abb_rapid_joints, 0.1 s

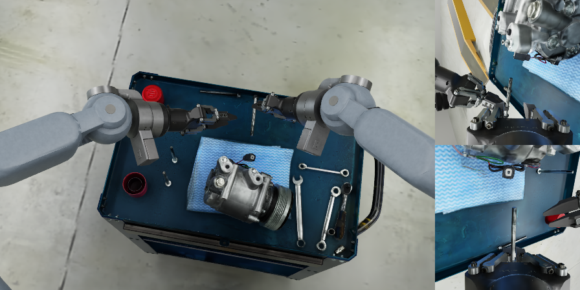R joints -130 -60 75 85 -13 24 -8, 591 -16 130, 27 56 -78, -2 82 58, 7. L joints 150 33 -101 -101 16 -18 12, 534 41 157, 36 -75 -56, -16 54 -83, 33. Camera 129 -8 1160, 32 6 -94, 18 -98 0
T_ROB_R: MoveAbsJ [-130.4,-60.2,75.5,85.2,-13.0,24.2,-8.1], vmax, fine, tool0;
T_ROB_R: g_MoveTo 7.0;
T_ROB_L: MoveAbsJ [150.1,33.1,-100.6,-101.2,16.0,-18.3,11.8], vmax, fine, tool0;
T_ROB_L: g_MoveTo 33.3;

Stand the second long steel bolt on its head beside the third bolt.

T_ROB_R: MoveAbsJ [-130.3,-60.3,75.8,85.2,-12.6,24.2,-8.0], vmax, fine, tool0;
T_ROB_R: g_MoveTo 0.0;
T_ROB_L: MoveAbsJ [150.3,33.6,-100.6,-101.6,17.7,-17.2,11.0], vmax, fine, tool0;
T_ROB_L: g_MoveTo 33.2;
